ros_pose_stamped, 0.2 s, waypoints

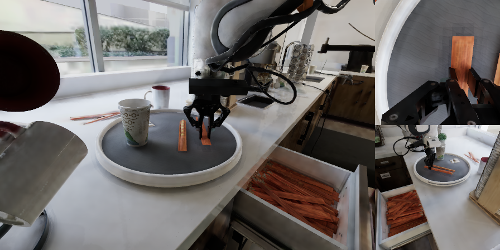R 603 -13 252, -2 1 -100, 87 50 -2, 21. Camera 432 448 498, 41 -82 -40, -89 -46 4
pose: {position: {x: 0.6026, y: -0.0135, z: 0.2525}, orientation: {x: -0.502, y: -0.865, z: 0.003, w: 0.010}}
gripper: {position: 0.0212}

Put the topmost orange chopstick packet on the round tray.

pose: {position: {x: 0.6108, y: -0.0073, z: 0.2414}, orientation: {x: -0.501, y: -0.865, z: -0.001, w: 0.003}}
gripper: {position: 0.0000}
